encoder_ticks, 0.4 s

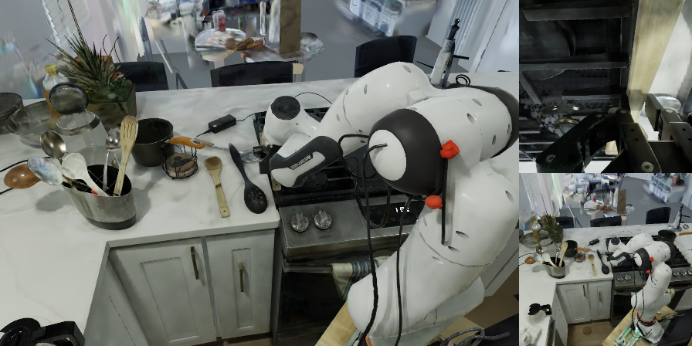R joints -33 -3 9 -139 -32 164 47, 543 -245 80, 38 -36 -85, 69 72 0, 19. Camera 6 438 756, 50 -58 -65, -75 -66 0
1670,2011,2145,469,1686,3916,2585,19

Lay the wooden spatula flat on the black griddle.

1661,1993,2068,447,1815,3954,2367,0
